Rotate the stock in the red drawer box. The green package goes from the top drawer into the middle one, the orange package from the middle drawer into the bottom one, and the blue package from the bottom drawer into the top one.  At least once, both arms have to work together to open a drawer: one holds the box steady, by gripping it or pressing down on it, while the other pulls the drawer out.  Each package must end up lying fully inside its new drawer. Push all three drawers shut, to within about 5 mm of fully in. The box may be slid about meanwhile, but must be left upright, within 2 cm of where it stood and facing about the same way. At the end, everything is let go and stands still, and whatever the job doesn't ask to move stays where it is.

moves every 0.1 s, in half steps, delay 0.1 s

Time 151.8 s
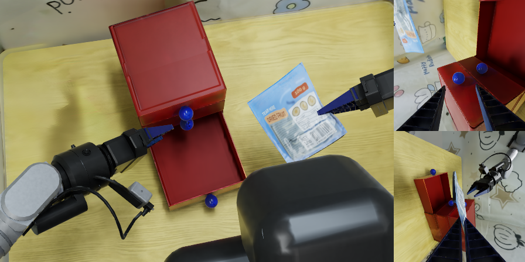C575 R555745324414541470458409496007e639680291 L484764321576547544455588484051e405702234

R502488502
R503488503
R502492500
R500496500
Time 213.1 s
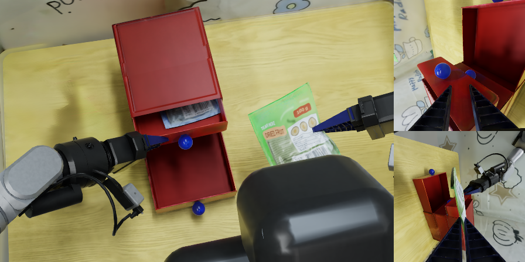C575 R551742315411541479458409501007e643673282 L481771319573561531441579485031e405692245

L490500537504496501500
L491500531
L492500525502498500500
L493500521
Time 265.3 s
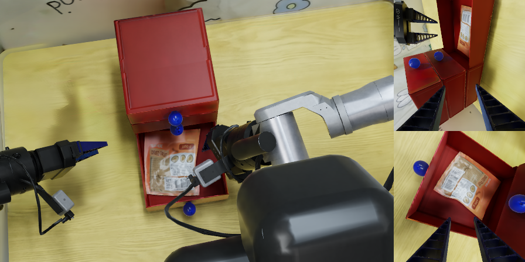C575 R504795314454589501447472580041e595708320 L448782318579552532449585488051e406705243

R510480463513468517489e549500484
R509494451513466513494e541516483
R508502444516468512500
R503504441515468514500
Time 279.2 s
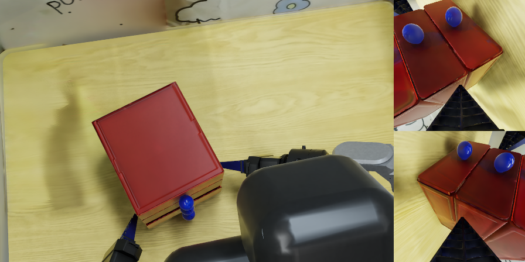C575 R508794310410544507456414475000e628730287 L466794284529542586459587472000e461723172

R482484469497492505500 L525486506505506495500
R482486469496494507500e497508493 L525486506503506495500
R482486469496494507500e498510491 L525486506503506495500
R482484469496494507500 L525486506505506497500
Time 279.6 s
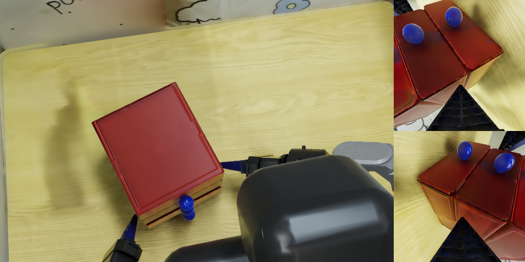C575 R508794310410544507456414475000e628730287 L466794284529542586459587472000e462724172

R482484469497492505500 L525486506505506497500
R482484469497492505500 L525486506505506495500
R482486469497494505500 L525486506503506495500
R482486469496494507500 L525486506503506495500
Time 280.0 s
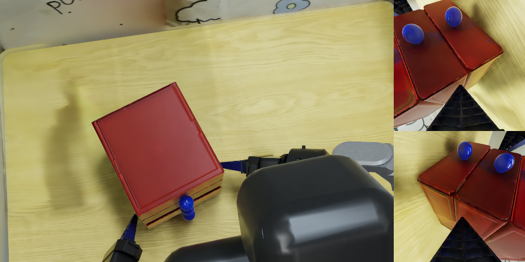C575 R508794310410544507456414475000e628730287 L466794284529542586458586472000e462724172

R482484469496494507500 L525486506505506495500
R482484469497494505500 L525486506505506495500
R482484469497492505500 L525486506503506495500
R482486469496492507500 L525486506503506497500
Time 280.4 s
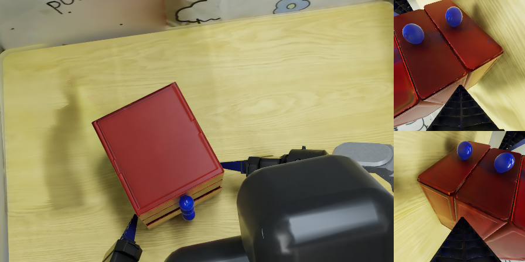C575 R508794310411544507456414475000e628730287 L466794284529542586459587472000e462724172

R482486469496494507500 L525486506505506497500
R482484471496494507500 L525486506505506495500
R482484471497494505500 L525486506503506495500
R482484469497494505500 L525486506503506495500
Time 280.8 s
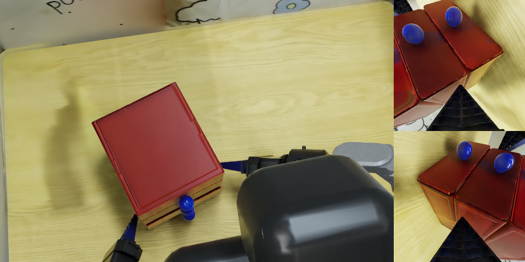C575 R508794310410544507456414475000e628730287 L466794284529542586459587472000e462724172

R482486469497494505500 L525486506505506497500
R484486470496492507500 L525486508505506495500
R482484471496492507500 L525486506505506495500
R482484471497494505500 L525486506503506495500
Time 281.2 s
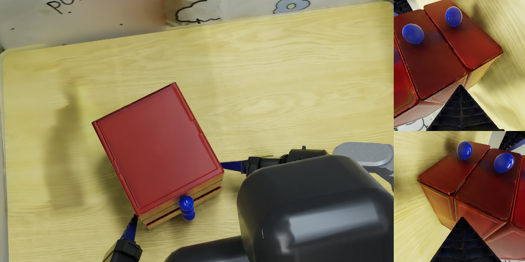C575 R508794310410544507456414475000e628730287 L466794284529542586458587472000e462723172

R482486471497494505500 L525486506503506495500
R482486471497494505500 L525486508505506497500
R482486471496494507500 L525486508505506497500
R482486471496494507500 L525486506505506495500
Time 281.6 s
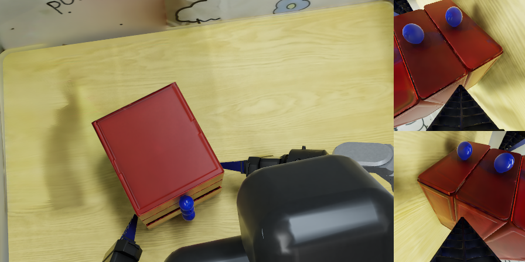C575 R508794310410544507456414475000e628730287 L466794284529542586459587472000e462723172

R482484471497494505500 L525486506503506495500
R482484471497492505500 L525486506503506495500
R482486469497492505500 L525486508505506497500
R484486470496494507500 L527486508505506497500
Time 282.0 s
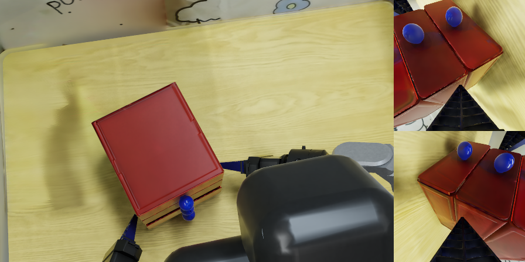C575 R508794310410544507456414475000e628730287 L466794284529542586459587472000e462723172

R484486472496494507500 L527486506505506495500
R482484471497494505500 L525486506503506495500
R482484471497494505500 L525486506503506495500
R482486471497494505500 L525486508505506495500
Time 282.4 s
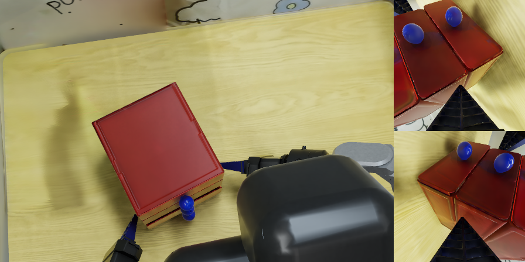C575 R508794310410544507456414475000e628730287 L466794284529542586459587472000e462724172

R482486471496492507500 L525486508505506495500
R482486471496492507500 L525486506505506495500
R482486471497494505500 L525486506505506497500
R482484471497494505500 L525486506503506497500
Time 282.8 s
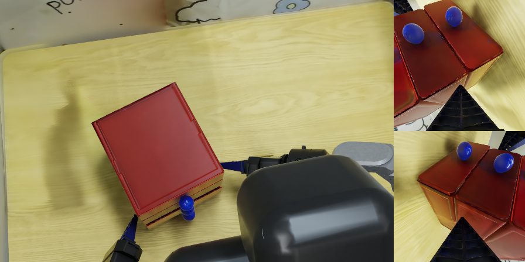C575 R508794310410544507456414475000e628730287 L466794284529542586459587472000e462724172

R482484471497494505500 L525486508503506495500
R482484469496494507500 L525486508505506495500
R482484469496494507500 L525486506505506495500
R482484471497494505500 L525486506505506495500
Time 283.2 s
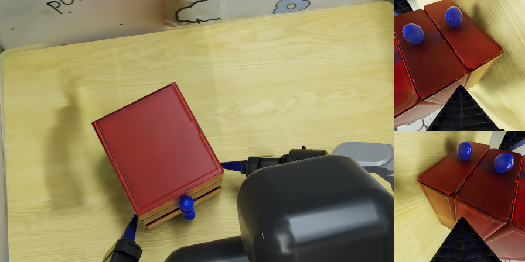C575 R508794310410544507456414475000e628730287 L466794284529542586459587472000e462723172

R482484471497492505500 L525486506503506495500
R482484469496492507500 L525486506503506497500
R482484469496494507500 L525486508505506497500
R482486471496494507500 L525486508505506495500
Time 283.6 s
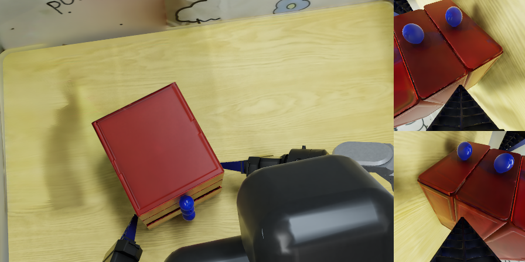C575 R508794310410544507456414475000e628730287 L466794284529542586458586472000e462723172

R482486471497494505500 L525486506505506495500
R482484471497494505500 L525486506503506495500
R482484471497494505500 L525486508503506495500
R482486471496494507500 L525486508505506495500
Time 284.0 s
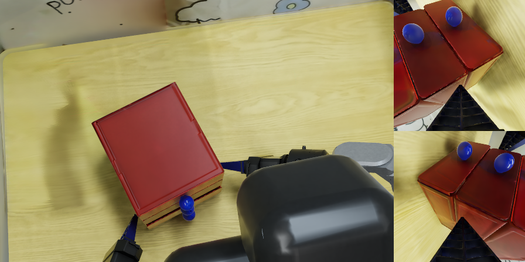C575 R508794310410544507456414475000e628730287 L466794284529542586459587472000e462724172

R482486471496494507500 L525486508505506497500
R482484471497492505500 L525486506505506497500
R482484471497492505500 L525486506505508497500
R482486471497494505500e497508493 L525486508503506495500
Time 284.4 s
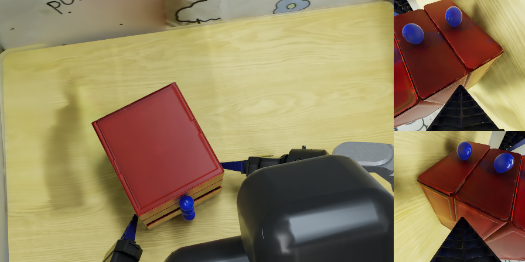C575 R508794310410544507456414475000e628730287 L466794284529542586459587472000e462724172

R482486471496494507500 L525486508503506495500
R482484471498494508500 L525486508505506497500
R482484471497494505500 L525486506505506497500
R482484471497494505500 L525486506505506495500
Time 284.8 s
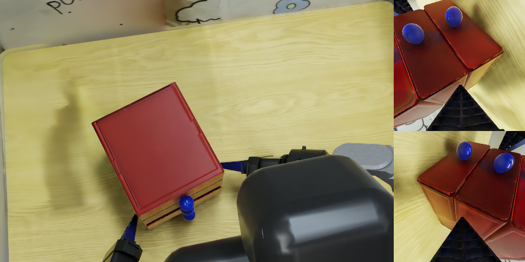C575 R508794310410544507456414475000e628730286 L466794284529542586459587472000e462723172

R482484471497494505500 L525486506505506495500
R482484471496494507500 L525486506503506495500
R482484471496494507500 L525486506503506495500
R482484471497492505500 L525486508505506497500
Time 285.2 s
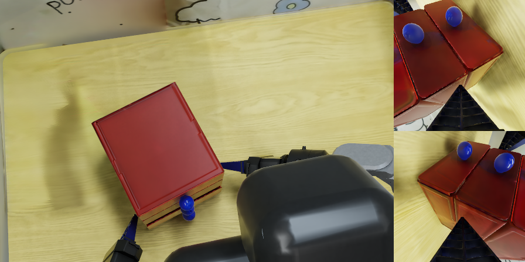C575 R508794310410544507456414476000e628730287 L466794284529542586459587472000e462724172

R482484471497492505500 L525486508505506497500
R482486471497494505500 L525486508505506495500
R482486471496494507500 L525486508503506495500
R482484471496494507500 L525486506503506495500
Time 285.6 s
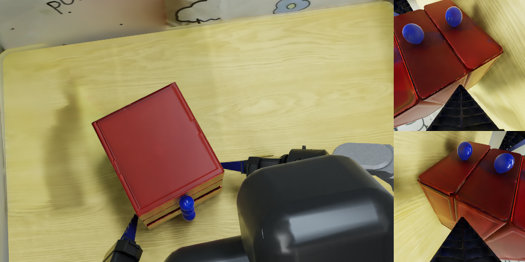C575 R508794310411544507456414475000e628730287 L466794284529542586459587472000e462724172

R482484471497494505500 L525486508505506497500
R482484471497494505500 L525486508505506497500
R482484471497492505500 L525486508505506495500
R482484471496492507500 L525486506505506495500
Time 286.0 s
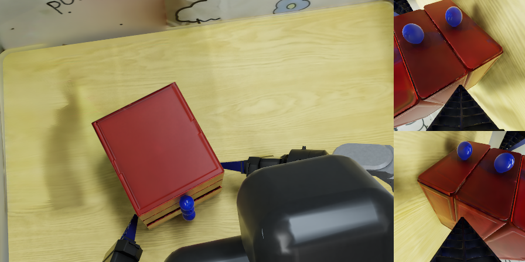C575 R508794310411544507456414475000e628730286 L466794284529542586459587472000e462723172

R502484482496494507500 L507486497505506495500
R524484493496494507500 L490486488503506497500
R544494485493488503540 L473490482
R561510483493488494540 L458500476
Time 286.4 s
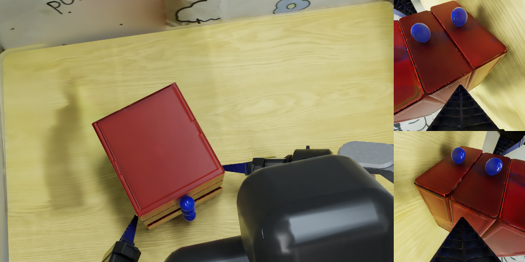C575 R510791308409541502460412475005e630729285 L465791283533539586460588475000e462723172

R550516460490482492540 L456504476
R532518438485478493530 L460502479e504502501
R521514445489482493517 L471502483e508506502
R489514457493486494507 L483502492
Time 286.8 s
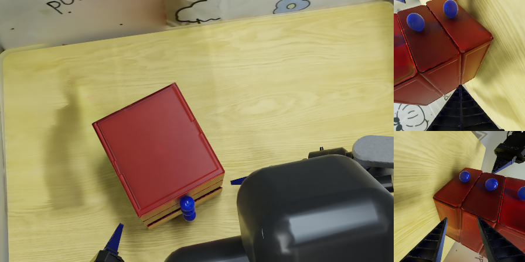C575 R519794300411545487459412478055e632723288 L458791278533540586460588475000e461722172

R456510457495486497500 L497500497
R443508461494486499500 L500500500
R454508469497490497500
R464508478498492498500
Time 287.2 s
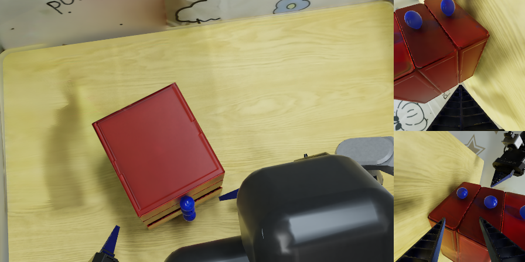C575 R512796292414546478458412478059e627724294 L457792278533540586459588475000e462723172

R471504493
R477502511 Le512508503
R484502517 Le514510503
R488502510
